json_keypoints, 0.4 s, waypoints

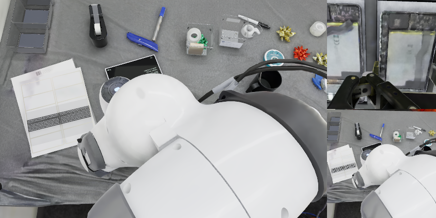R 394 242 34, 1 0 -100, -3 100 0, 76. Camera 154 182 899, 35 -7 -93, -1 -100 7
{"arm": {"points": [392.9, 242.2, 154.5, 395.3, 194.5, 34.4, 392.8, 290.3, 34.5]}}

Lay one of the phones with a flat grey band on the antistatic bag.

{"arm": {"points": [397.1, 289.1, 197.3, 388.5, 262.2, 77.4, 405.3, 315.8, 77.3]}}
